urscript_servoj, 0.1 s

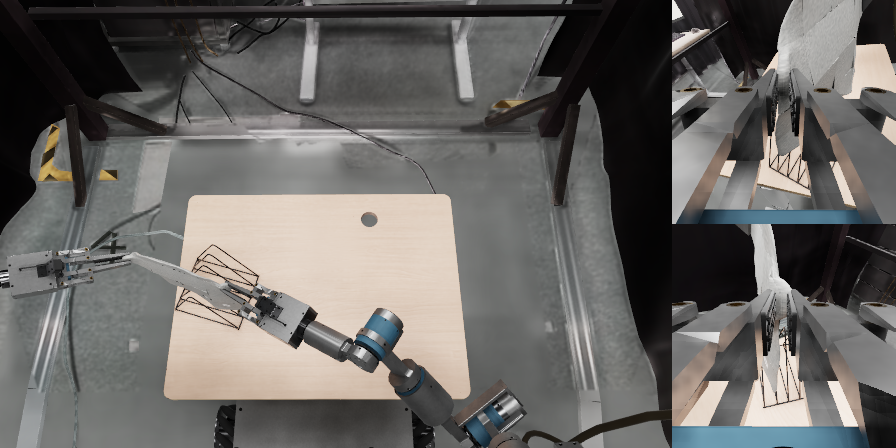R joints 127 -96 -130 -97 31 61 -10, 418 186 339, 49 78 -40, 86 -51 7, 8. L joints -108 -11 143 -75 13 -69 -46, 486 427 341, 32 -88 -35, -94 -26 -20, 9. Camera 71 -50 1419, 42 1 -91, 0 -100 -1
servoj([2.2137, -1.6697, -2.2642, -1.6952, 0.5367, 1.0717, -0.1766]) # right
rq_move(232) # right
servoj([-1.8854, -0.1917, 2.4937, -1.3059, 0.2182, -1.1994, -0.8053]) # left
rq_move(232) # left

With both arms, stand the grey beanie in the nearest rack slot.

servoj([2.2088, -1.6596, -2.2728, -1.6871, 0.5403, 1.0496, -0.1804]) # right
rq_move(255) # right
servoj([-1.8841, -0.2115, 2.4931, -1.2908, 0.2259, -1.1981, -0.7945]) # left
rq_move(255) # left
